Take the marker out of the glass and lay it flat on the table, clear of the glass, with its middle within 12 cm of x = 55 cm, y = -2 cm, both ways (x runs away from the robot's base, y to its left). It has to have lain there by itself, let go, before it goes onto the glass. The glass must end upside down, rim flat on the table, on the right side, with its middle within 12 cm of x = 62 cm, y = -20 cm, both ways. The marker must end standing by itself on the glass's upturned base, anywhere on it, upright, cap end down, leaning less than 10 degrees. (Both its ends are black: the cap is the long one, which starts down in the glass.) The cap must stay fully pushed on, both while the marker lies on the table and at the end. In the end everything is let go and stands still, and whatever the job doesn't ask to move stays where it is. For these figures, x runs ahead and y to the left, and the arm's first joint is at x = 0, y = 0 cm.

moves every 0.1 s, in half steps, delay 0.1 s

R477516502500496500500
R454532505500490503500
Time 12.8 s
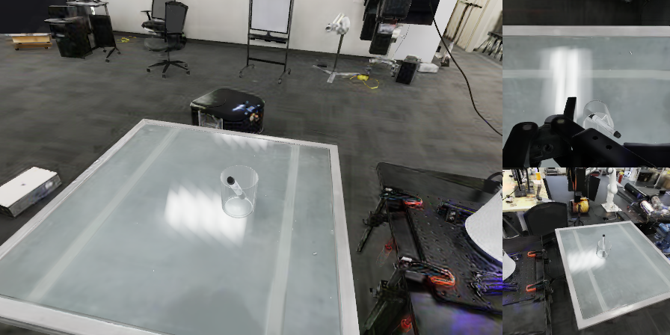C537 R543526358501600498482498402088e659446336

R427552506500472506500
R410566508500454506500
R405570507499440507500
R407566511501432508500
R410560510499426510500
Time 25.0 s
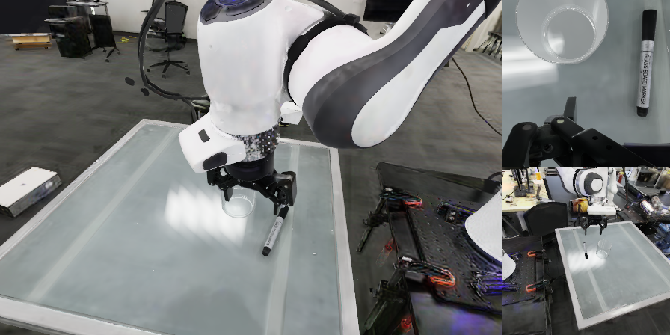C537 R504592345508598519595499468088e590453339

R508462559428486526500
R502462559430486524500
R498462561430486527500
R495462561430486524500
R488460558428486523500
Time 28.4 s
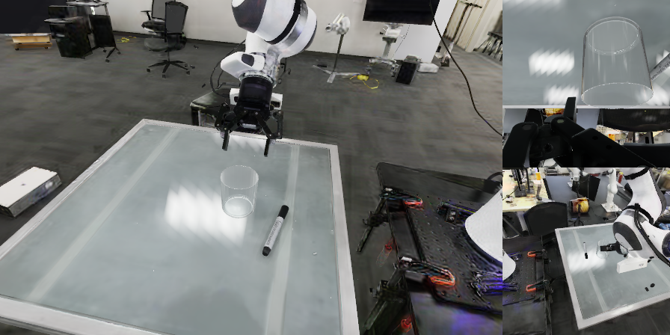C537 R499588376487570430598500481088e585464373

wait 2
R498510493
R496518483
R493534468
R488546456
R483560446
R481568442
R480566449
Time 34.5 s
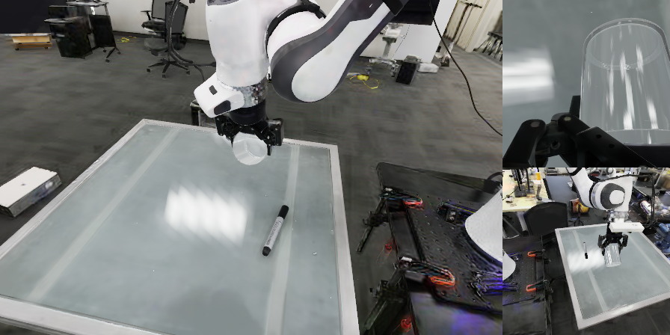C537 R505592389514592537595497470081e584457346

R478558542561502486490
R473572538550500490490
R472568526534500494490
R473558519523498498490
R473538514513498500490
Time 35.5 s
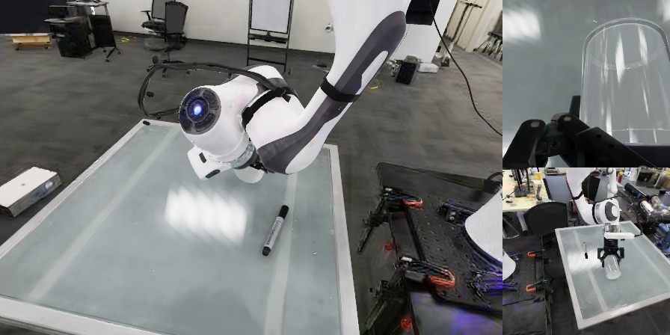C537 R505608397525573564594498466081e568473336

R483498499505496504490
R483498499505496504490
R484500497
R490500497
R494500498
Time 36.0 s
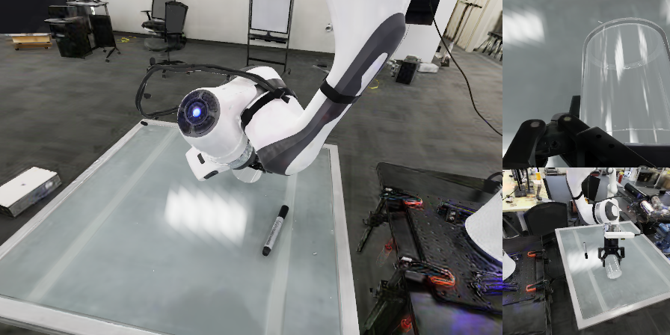C537 R503608397524572565594499467081e567473336

R497500500
hold
hold
hold
R500502500497500500514
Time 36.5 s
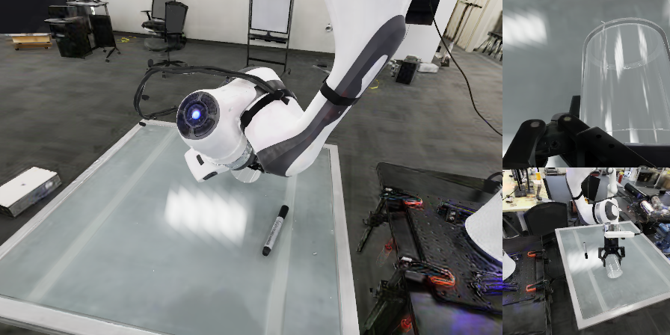C537 R503608397523572566594500467081e567474335

R501502498498500499508
R501502498498500499508
hold
R499494492
R496486483
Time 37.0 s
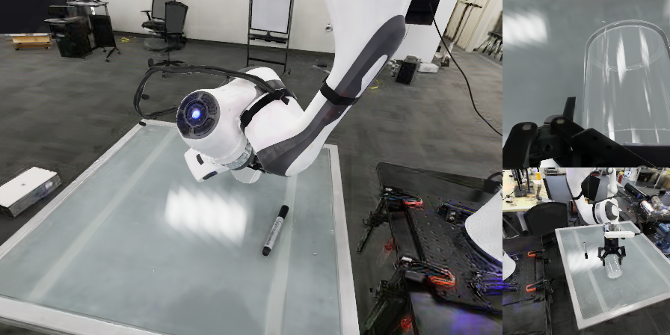C537 R502608397523572566594500467088e567473335

R495472475487500502500
R494460466478500505500
R501460474460500511500
R510466485445500516500
R523476501435500518500
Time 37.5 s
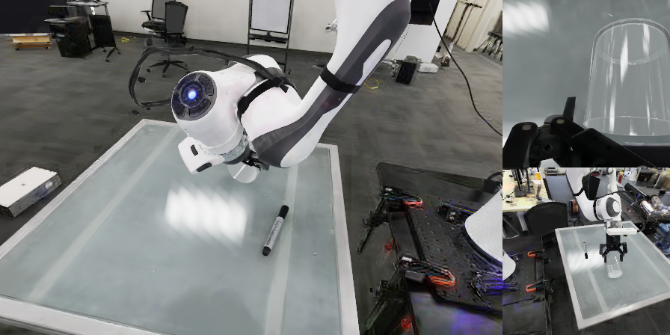C537 R499604394519578560595501468088e570470338

R530482507431502520500
R530486507431500520500
R527488502431500523500
R523490498432498524500
R520490498435498524500
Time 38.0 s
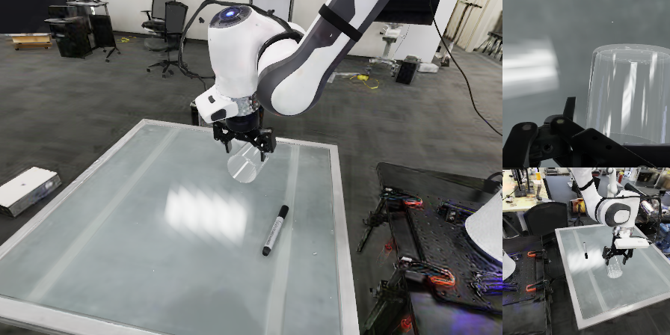C537 R501603399509597523594499466088e579463354

R516490500435496524500
R514492502437496525500
R512492502437496525500
R509494502435496524500
R503496503435496524500
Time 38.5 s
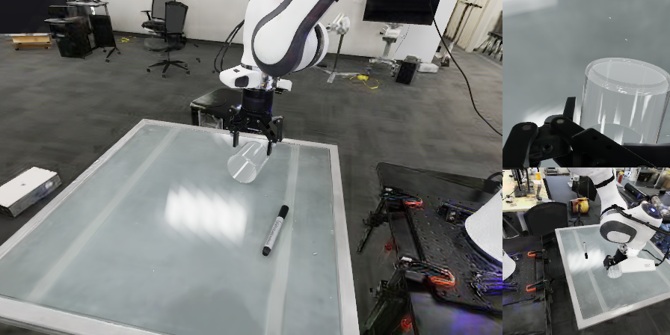C537 R504602403495599485594500465088e587462371

R495500503432496524500
R487504502434496525500
R483508501433498527500
R477514493437498525500
R472520487441498526500
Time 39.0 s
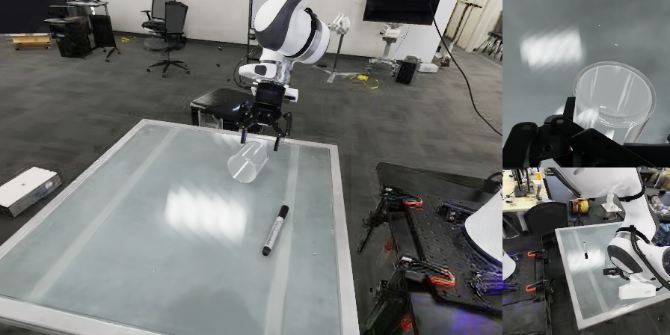C537 R508603406483585450594498466088e592468387

R468524473456498521500
R464524462471498515500
R467516459483498511500
R470504459489496509500
R476494472494498508500
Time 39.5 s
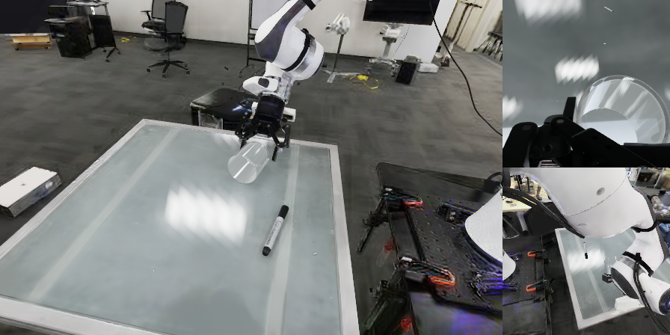C537 R507610403478572434594498466088e592478397

R481490482495498506500
R483490489495500506500
R483490489495500506500
R483490489495500506500
R486490488495500506500
R488492490496498505500
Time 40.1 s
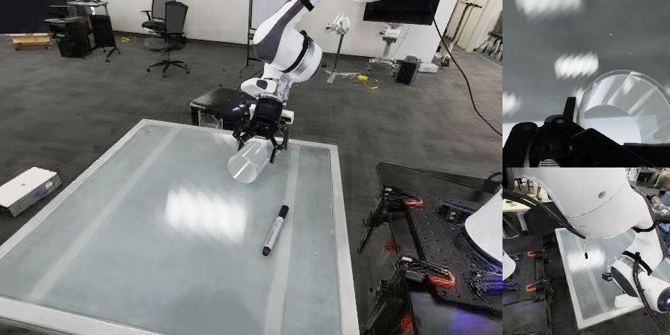C537 R505609401477571433594498466088e591479397

R494494492
R497496495
hold
hold
hold
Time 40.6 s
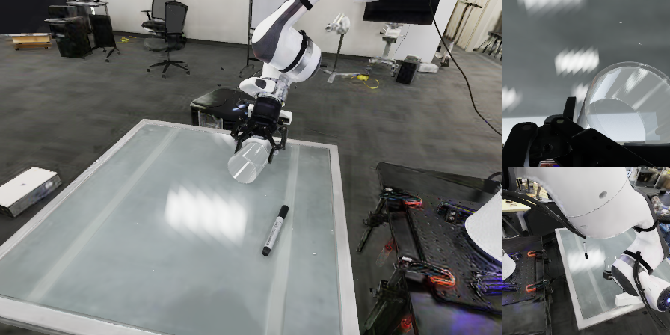C537 R504609400476569432594500467088e591479397

hold
hold
R502500501500500500460
R502500501500500500460
R502500501500500500460
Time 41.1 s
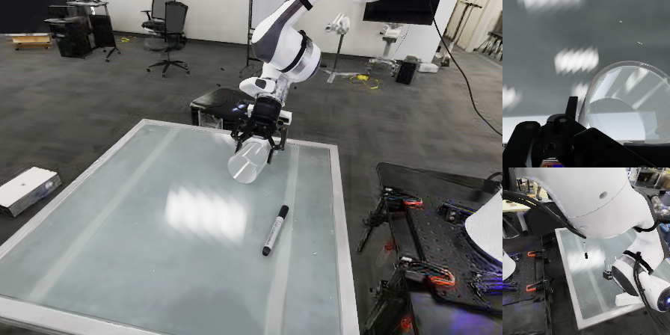C537 R504609400476569432594500467083e591479397

R502502501500500500460
R502502501500500500460
R502500501500500500460
R502486501504500498490
R502470501507500498490
R502460504522500492490
R503452505536500486490
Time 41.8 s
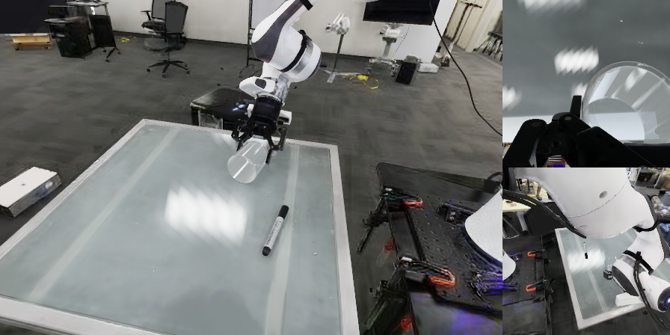C537 R503608400476570432594500467080e591478396

R509450505553500477490
R517450501567500470490
R523452501574500468490
R527452502577502468490
R529456506577502471490
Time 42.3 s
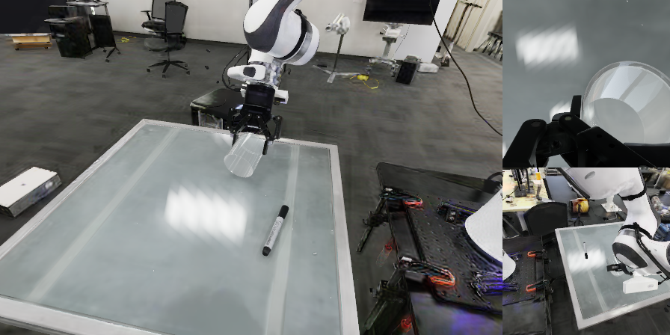C537 R502602402488589456595498469080e588468384

R528458510577502474490
R527464512576502475490
R522466514573502478490
R517470511572502480490
R514474512572500483490
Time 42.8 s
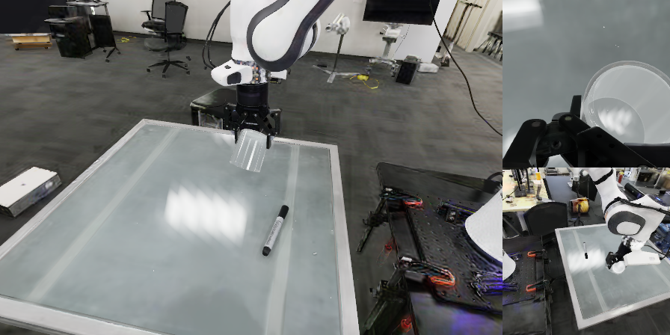C537 R505598404508600500595492469080e585461366

R511478509572500483490
R510482506571498481490
R509488508569498480490
R502496510566498480490
R495504512558498484490
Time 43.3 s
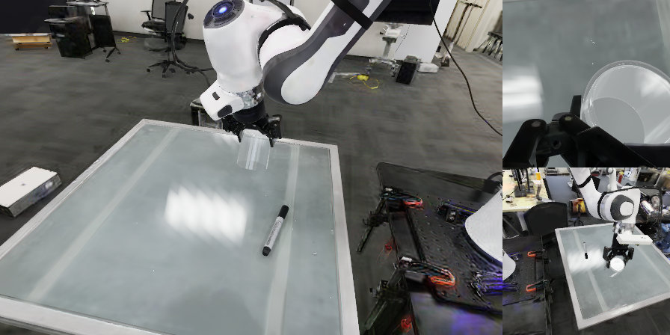C537 R508596405522588542594491468080e580461353

R488508514552498489490
R486514514538498493490
R486518514528500498490
R487518512518500500490
R488514511512500502490
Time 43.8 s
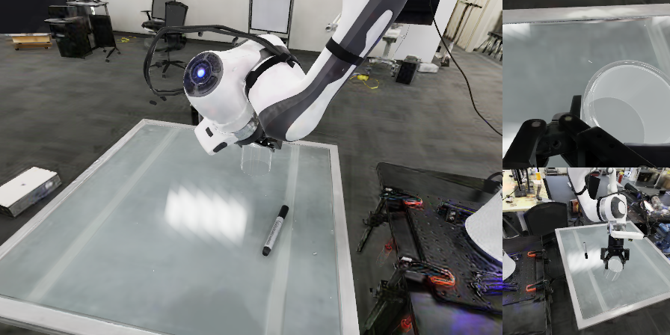C537 R509599406529573562594490467079e572467346

R488506508507500504490
R489502504506498505490
R492502501506498505490
R491502498506498505490
R493502496505498504490
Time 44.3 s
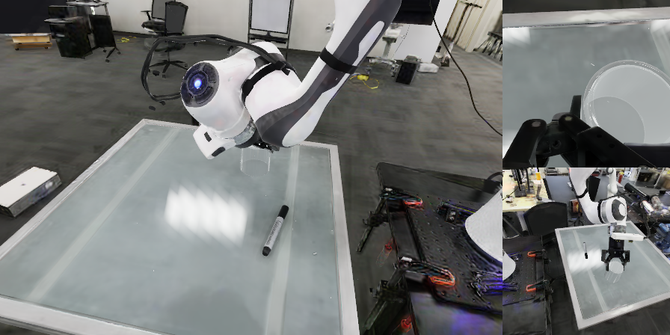C537 R508601408530571564594490467079e570469345

R493502496505498504490
R493502496
R495502496
R498502499
hold
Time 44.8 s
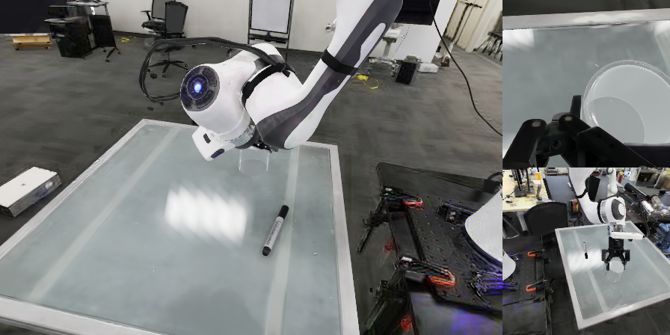C537 R507600407529570566594492467079e570469345

hold
hold
R500504500499500502514
R500504500499500502509
R500504500499500502509
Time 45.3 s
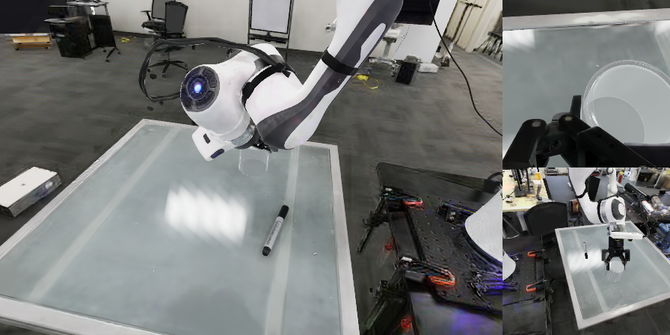C537 R507600407529569566594493467082e570470345

hold
R496484486
R489466473
R478440445
R472414421497502500500
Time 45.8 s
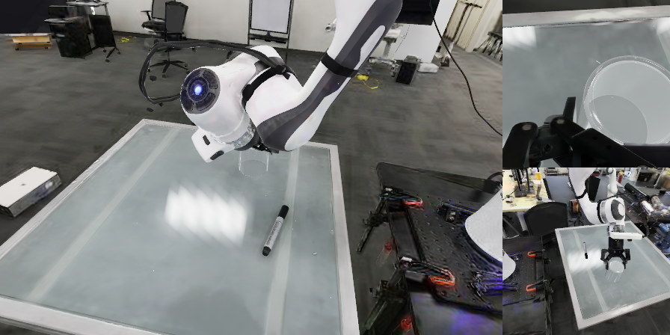C537 R506601406527570566594494468088e570469344

R483412381489504504500
R499420350482506506500
R523448333474508509500
R548472328470508511500
R565492330468510513500
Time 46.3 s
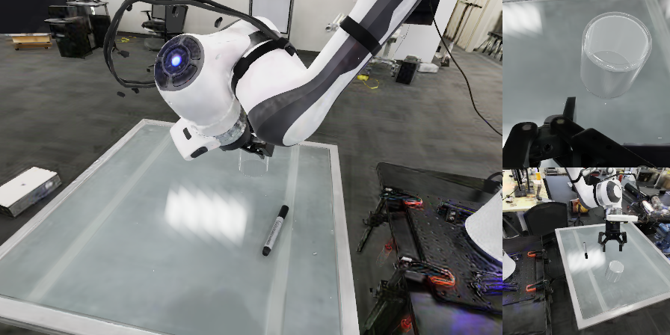C537 R500591384523576561594497467088e576463340

R569502331467508514500
R568508335466506516500
R566510338469506515500
R561518366477506512500
R557526389482504509500
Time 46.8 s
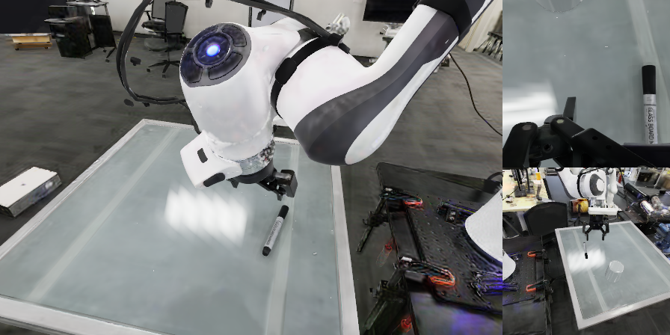C537 R508594354517588545593500464088e584457336

R547532432489504504500
R537534468492502501500
R525520489494502500500
R514510496
R508502496
